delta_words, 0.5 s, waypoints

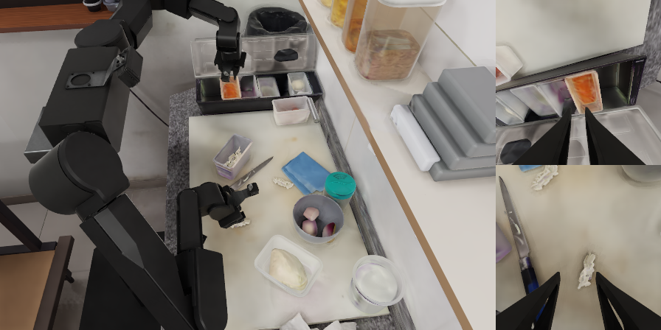R -31 855 536, 36 88 31, 39 16 -91, 48. L -57 742 1040, 2 98 17, -99 0 15, 19. Camera 922, 0 77 64, 100 0 0

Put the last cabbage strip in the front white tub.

R right 2 down 14 near 11 tipnear 1 cw 1 open 1 L right 0 tipaway 0 open 1
